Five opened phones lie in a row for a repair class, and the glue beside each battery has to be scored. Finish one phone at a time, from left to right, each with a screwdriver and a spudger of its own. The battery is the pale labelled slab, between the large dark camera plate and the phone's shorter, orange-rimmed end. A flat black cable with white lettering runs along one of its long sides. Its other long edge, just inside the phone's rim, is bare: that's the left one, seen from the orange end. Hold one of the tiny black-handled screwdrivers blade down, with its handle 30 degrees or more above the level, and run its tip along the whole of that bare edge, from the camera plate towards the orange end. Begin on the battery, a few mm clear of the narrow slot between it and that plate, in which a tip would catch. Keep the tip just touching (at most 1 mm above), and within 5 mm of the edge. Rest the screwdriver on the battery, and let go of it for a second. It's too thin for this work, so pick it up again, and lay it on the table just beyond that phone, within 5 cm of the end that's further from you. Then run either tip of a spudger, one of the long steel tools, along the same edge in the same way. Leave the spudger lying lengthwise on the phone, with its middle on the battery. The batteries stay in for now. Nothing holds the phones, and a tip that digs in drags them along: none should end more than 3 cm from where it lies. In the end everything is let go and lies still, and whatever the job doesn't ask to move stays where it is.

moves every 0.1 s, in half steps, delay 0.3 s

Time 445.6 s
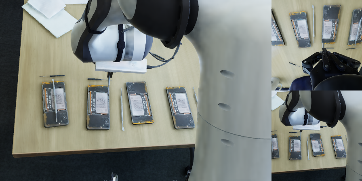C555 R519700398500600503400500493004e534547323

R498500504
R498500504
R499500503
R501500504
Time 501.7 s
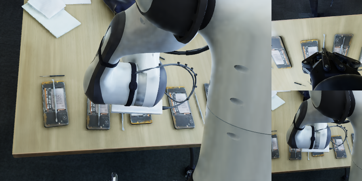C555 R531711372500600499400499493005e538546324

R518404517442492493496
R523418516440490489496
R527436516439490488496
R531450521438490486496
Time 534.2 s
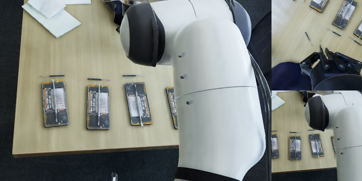C555 R540705435518595474421499439018e541590344

R502498506
R498494501
R497494499
R498496497
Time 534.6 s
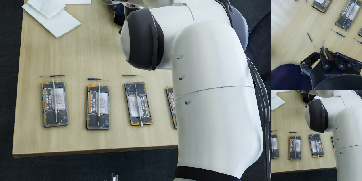C555 R542707436520594474421500439018e542593345

R499498496
R499498496
R499498496
R499498496
R499498496
R499498496
R499498496
R499498496
R499498496
R498496497
R499496498
R497496499
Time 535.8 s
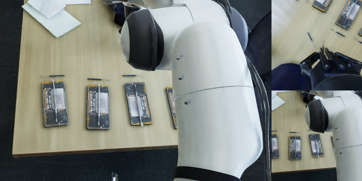C555 R542707436520594474421500438018e542593345

hold
hold
hold
hold
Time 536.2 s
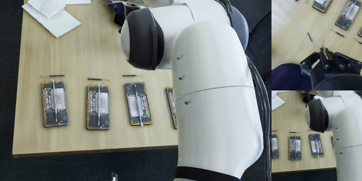C555 R542706436520594474421500438018e542593345

hold
R499508503
R499514503
R498516504
R499520506
R497526507
R497528507
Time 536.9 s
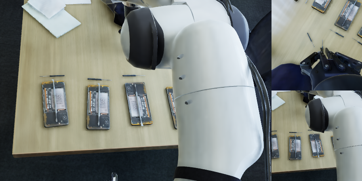C555 R542707435520594474421500438018e542592345

R497526509
R496524512
R497520514
R497518517
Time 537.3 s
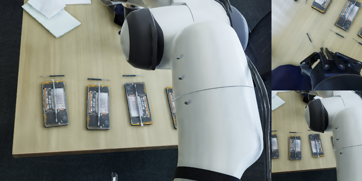C555 R542708435521594473421499438018e542593345

R497518517
R497520517
R497518517
R497514514
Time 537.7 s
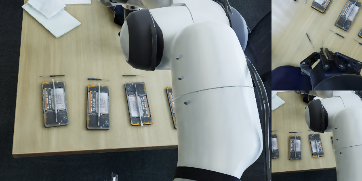C555 R542709434521594473421499438018e542593345

R497510514
R497506514
R498504516
R497506514
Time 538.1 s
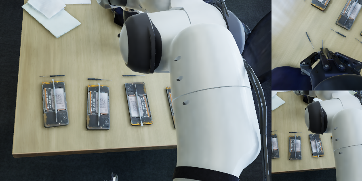C555 R542711434521594473422499438018e542596345

R499506513
R498508511
R499508510
R499510510
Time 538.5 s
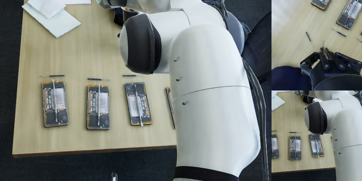C555 R542711435521594473422499438018e542596345

R500510507
R500512507
R501512504
R501514504
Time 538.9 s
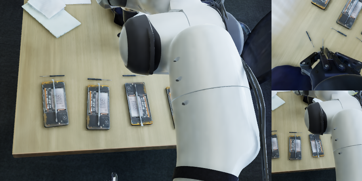C555 R542711435521594474422500438018e542597345

R501514504
R500500500500500500500
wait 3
R500500500500500500482
R500500500500500500482
R500500500500500500485
hold
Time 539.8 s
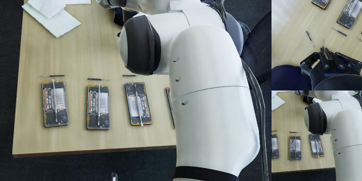C555 R542711436521594474422500438017e542597345

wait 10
R506486494
R509472489
R528458469505504504496
R534452461506506506496
R554436430511510509496
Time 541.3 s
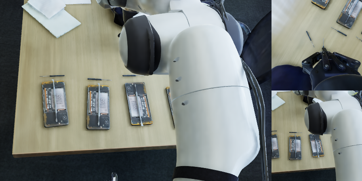C555 R542711436521594474422500438004e542596345

R566430408518518517496
R557436405517518515496
R563434371523528523496
R569444348529534526496
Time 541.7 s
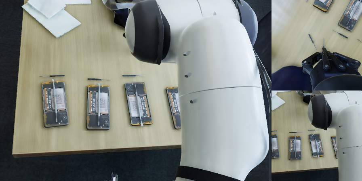C555 R547708435518596479420502440004e544585344

R578444335539538529496
R587446317543540529496
R590456296542540527496
R589472287538542521496
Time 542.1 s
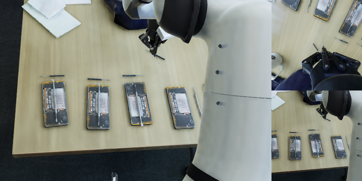C555 R558701429507600495413504451004e552564337

R591476302536542514496
R591482331524534508496
R593492351514526503496
R570504393507514500496
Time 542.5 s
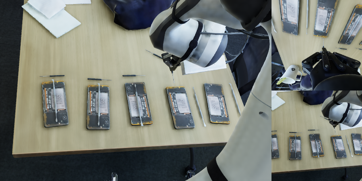C555 R572697408495598518404500472004e567547326

R544514430503508498496
R514508464
R497506485
R493502493
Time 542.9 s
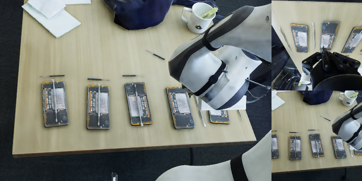C555 R587699388495596527401499486004e582544318

R497500495
R501500494
R501502494
R501502494
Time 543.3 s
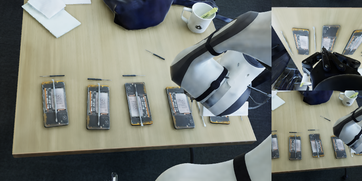C555 R587700386495596527401499486004e584544317

R501502497
hold
R502502499
R502504499
R500504500
R500504500
R501504502
R501504502
R503504501
R503504501
R503504501
R503504501
R503504501
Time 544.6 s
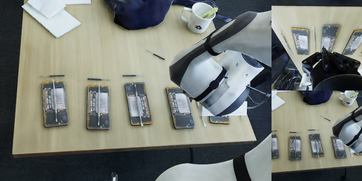C555 R587700386495596527401499486004e584545318

R506504501
R506504501
R507502500
R507502500
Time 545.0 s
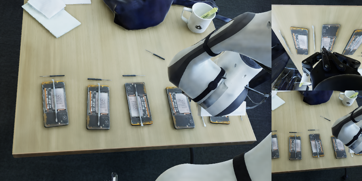C555 R586701387495596528401499486004e584545318

R506502498
R506500498
R503500498
hold
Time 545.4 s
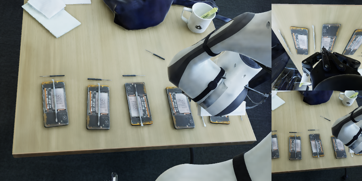C555 R586701387496596528401500486004e584546318

hold
hold
hold
hold
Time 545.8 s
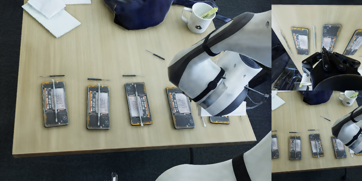C555 R587701387496596528401500486004e584546319

R500500500
hold
R501500502
hold
hold
hold
R500502500
hold
hold
R500504500
R500504500
R498504501
R499504503
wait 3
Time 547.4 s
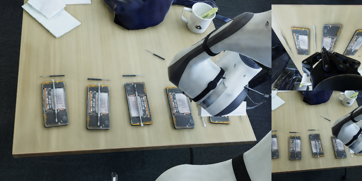C555 R587702387496596527401500486004e584546319

hold
R500502500
hold
hold
hold
R499502503
hold
R500500500
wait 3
R500500500
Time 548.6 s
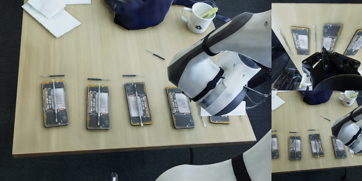C555 R587702388496596528401500486004e584546319

R501500502
R499500503
R501500504
R499500506
R499500506
R499498506
R499500506
R499500506
R499500506
R499500506
R496500505
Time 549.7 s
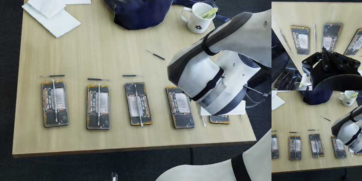C555 R587702388496596528401500486004e584547320

R496500505
R496500505
R498500504
R499500506
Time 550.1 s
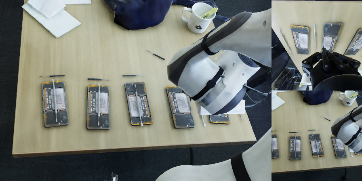C555 R587702389497596528401501486004e584547320

R499500506
R496500505
R496500505
R496500505
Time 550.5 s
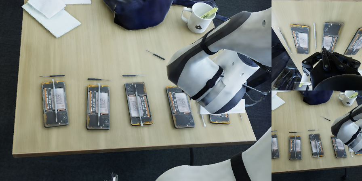C555 R587702389497596528401501485004e584547320

R496500505
R496500505
R495500503
R497500502
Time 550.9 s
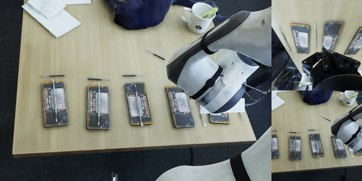C555 R587702390497596528401501485004e583547320

R497500502
R496500505
R495500503
R495500503
R497500502
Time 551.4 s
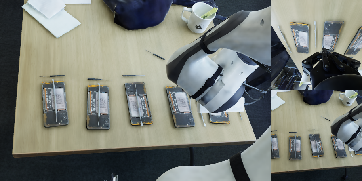C555 R587702391497596529401501485004e583547321

hold
hold
hold
R496500498
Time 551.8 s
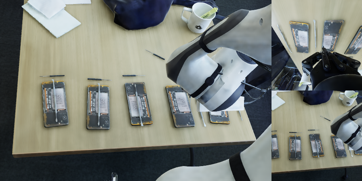C555 R587702391497596528401501485004e583547321

R496500498
R496500498
R498500497
R498500497
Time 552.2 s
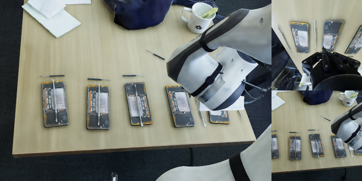C555 R587702392496596528401500486004e583547321

R499500496
R499498496
R499498498
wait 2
R498498501
hold
R499498503
R501498504
R499498506
R499498506
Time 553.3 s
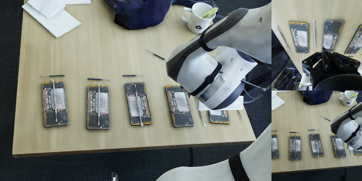C555 R586702392496596527401500486004e582547321

R500498507
R500498507
R501498509
R501498509
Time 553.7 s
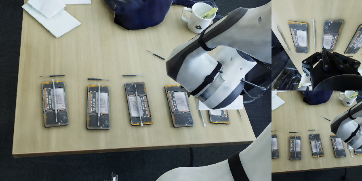C555 R586702392496596527401500486004e582547321

R501498509
R501498509
R502498511
R502498511
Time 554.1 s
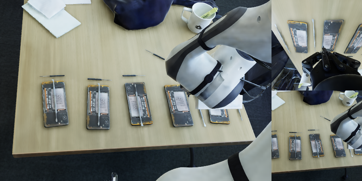C555 R586702392496596527401500486004e582547321

R502496511
R503496512
R503496512
R503496512
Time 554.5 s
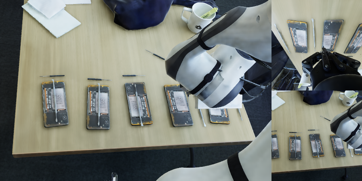C555 R586702392496596527401500486004e581547322

R504498514
R504498514
R504498514
R504498514
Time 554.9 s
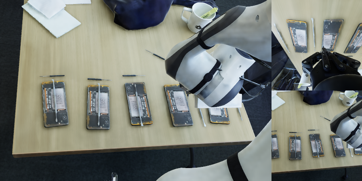C555 R585702393496596526401499486004e581547322

R504498514
R504498514
R504498514
R504498514
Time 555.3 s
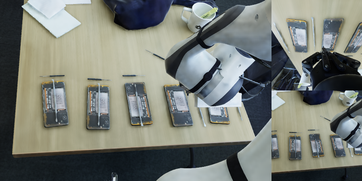C555 R585702393496596526401500486004e581547322

R504500514
R504500514
R504500514
R504500514
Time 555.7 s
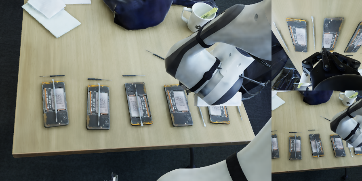C555 R585702394496596526401500486004e580547322

R504500514
R504500514
R504500514
R504500514
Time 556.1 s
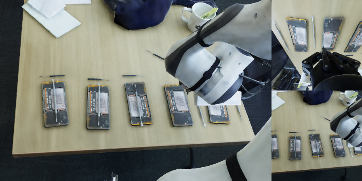C555 R585702395496596526401500486004e580547322

R503502512
R502504511
R502504511
R502504511
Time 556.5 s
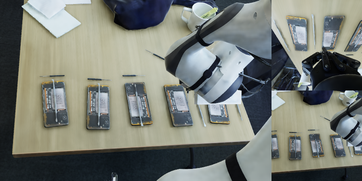C555 R585702395496596527401500486004e580547322

R502504511
R502504511
R502504511
R502504511
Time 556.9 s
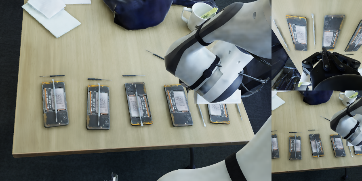C555 R585702396496596527401500486004e580548323

R502504511
R502504511
R501502509
R500502507
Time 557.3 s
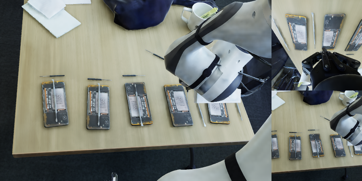C555 R585702397496596527401500486004e579548323

R499500506
R499500506
R501500504
R501500504
